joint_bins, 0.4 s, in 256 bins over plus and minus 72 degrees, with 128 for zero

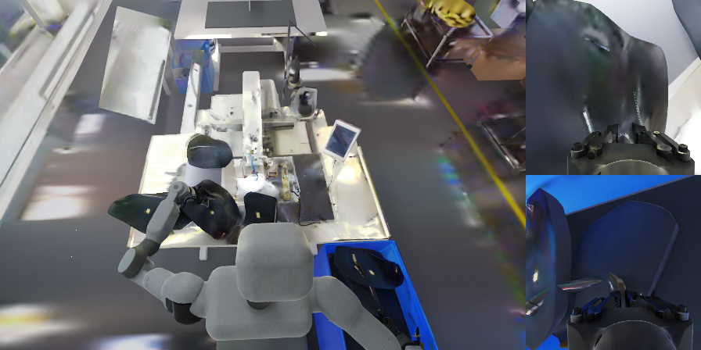R joints 35 -46 -134 71 134 -23 -31, -45 -602 -64, 57 1 -82, -82 0 -57, 9. L joints 22 -40 12 -82 -148 21 -65, 568 276 102, 33 -26 -91, 72 -55 42, 21. Camera -88 -12 1439, 51 -2 -86, -4 -100 0

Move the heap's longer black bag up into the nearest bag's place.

129 128 127 127 127 128 127 0 128 128 128 128 128 128 128 0
